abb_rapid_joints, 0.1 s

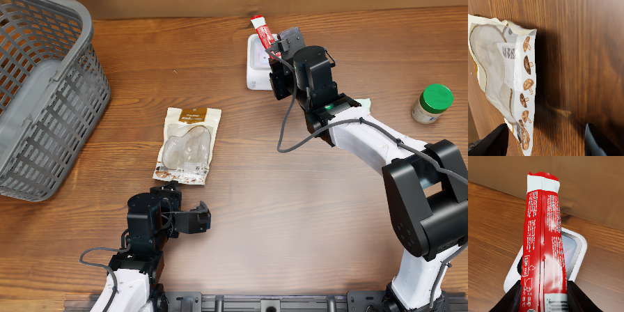R joints 23 113 71 13 0 -1, 517 -24 157, 81 35 -47, 40 -92 0, 30. L joints -5 55 3 10 3 93, 245 218 46, 73 -12 -67, -66 10 -74, 51. Camera 24 34 915, 34 5 -94, 0 -100 -5
T_ROB_R: MoveAbsJ [23.2,113.2,71.0,13.0,0.2,-1.4], vmax, fine, tool0;
T_ROB_R: g_MoveTo 29.9;
T_ROB_L: MoveAbsJ [-4.6,55.4,2.7,10.3,2.9,92.8], vmax, fine, tool0;
T_ROB_L: g_MoveTo 50.9;

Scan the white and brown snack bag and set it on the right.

T_ROB_R: MoveAbsJ [20.1,106.7,63.5,14.0,0.5,-0.7], vmax, fine, tool0;
T_ROB_R: g_MoveTo 25.2;
T_ROB_L: MoveAbsJ [-4.6,61.9,2.0,18.7,2.9,92.9], vmax, fine, tool0;
T_ROB_L: g_MoveTo 51.3;
